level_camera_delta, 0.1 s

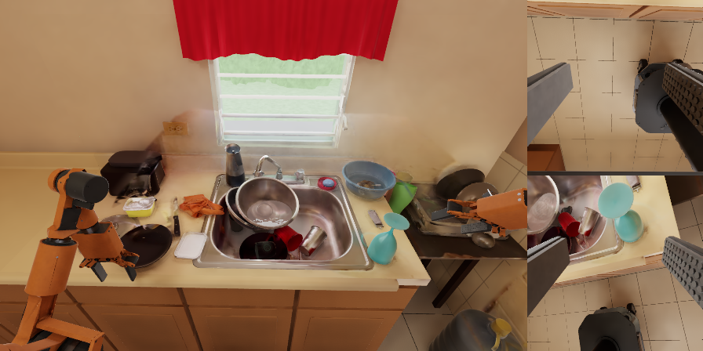R 449 453 428, -20 81 54, 92 35 -18, 73. L -393 627 390, 2 100 -3, 100 -2 1, 73. Base. Camera 761, 0 59 81, 100 0 0

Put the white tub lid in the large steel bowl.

R500500500 L500500500500500500500 B509496500
